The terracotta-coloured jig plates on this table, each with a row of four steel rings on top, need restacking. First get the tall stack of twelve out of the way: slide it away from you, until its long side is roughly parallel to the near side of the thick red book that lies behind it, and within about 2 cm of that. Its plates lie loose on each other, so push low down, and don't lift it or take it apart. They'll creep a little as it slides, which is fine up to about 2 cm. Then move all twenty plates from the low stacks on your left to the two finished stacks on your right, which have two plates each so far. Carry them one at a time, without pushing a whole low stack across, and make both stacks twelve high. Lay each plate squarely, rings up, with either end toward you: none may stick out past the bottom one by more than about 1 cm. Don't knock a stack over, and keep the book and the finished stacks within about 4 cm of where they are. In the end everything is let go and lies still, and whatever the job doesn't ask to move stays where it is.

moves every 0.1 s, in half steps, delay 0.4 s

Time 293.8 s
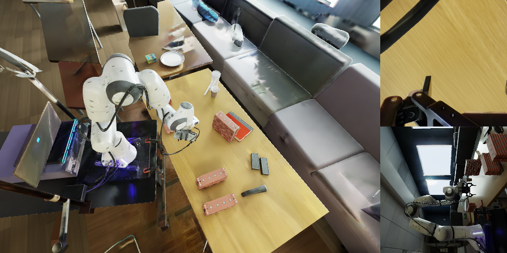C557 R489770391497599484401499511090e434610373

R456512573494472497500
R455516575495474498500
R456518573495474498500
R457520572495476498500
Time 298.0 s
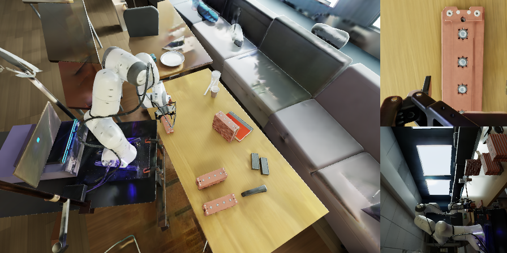C557 R452786441510597476407500463090e430620404

R495496496
R495494496
R494490501
R491486505
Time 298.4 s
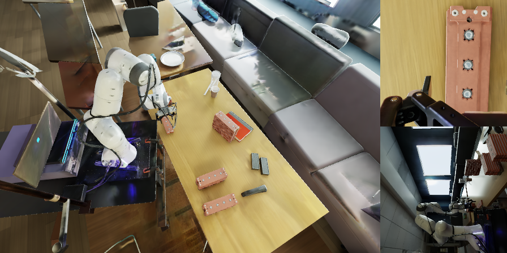C557 R453787442511597476407501462090e431622405

R490484508
R490482510
R490482510502502503500
R491480512
R493482508
R493482508
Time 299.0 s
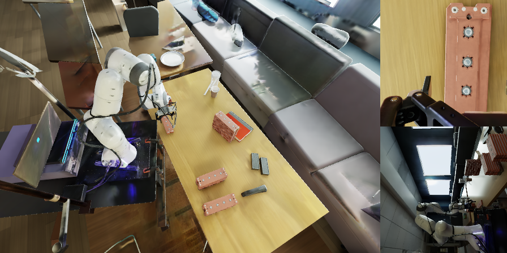C557 R452787443511596476408501461090e431622405

R492484511
R491484512500502504500
R490484515
R490486515501502506500
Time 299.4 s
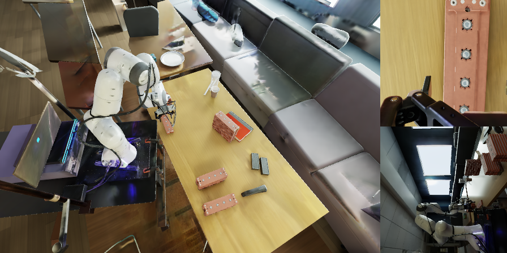C557 R451786445511597477408501462090e430622405

R492488514
R491492512
R492494511
R492498514
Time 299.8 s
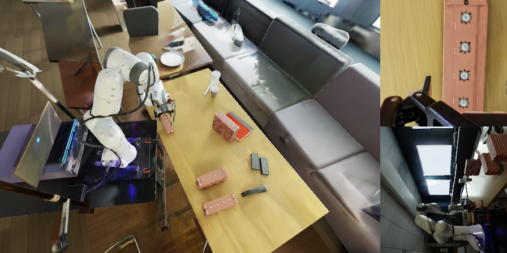C557 R450785448511597477407501463090e430622406

R492500514
R491506512
R491512509
R491518509
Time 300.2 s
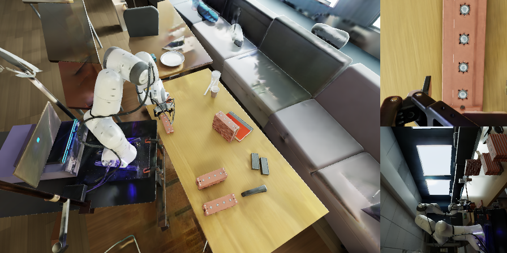C557 R449784450510597477407501463090e429622406

R491522509
R492522511
R493522508
R497522506
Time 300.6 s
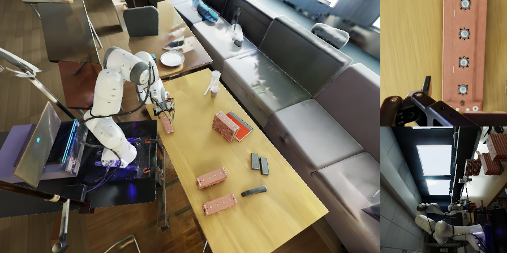C557 R448785451510597478407501463090e430622406

R498524505
R500520504
R502520503
R502522503
